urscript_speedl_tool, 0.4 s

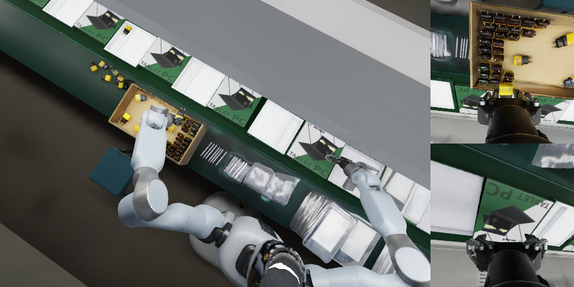R 651 1221 178, 0 86 51, -97 -13 22, 103. L -186 1095 349, 17 92 34, -91 1 42, 38. Camera 1368, 0 98 19, 100 0 0

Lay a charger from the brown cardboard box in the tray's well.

speedl(in_tool([-0.009, -0.033, 0.006, -0.05, 0.00, 0.31]), a=5) # right
rq_move(1) # right
speedl(in_tool([-0.051, -0.137, 0.023, 0.02, 0.02, 0.04]), a=5) # left
rq_move(196) # left
